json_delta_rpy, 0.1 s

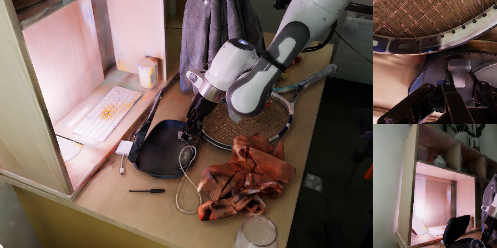R 705 -99 27, 43 3 -90, -8 100 0, 22. Camera 648 722 761, 5 -76 -65, -100 -7 0

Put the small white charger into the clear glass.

{"arm": {"position": {"x": -3.5, "y": 2.9, "z": 13.7}, "grip": 0.00}}
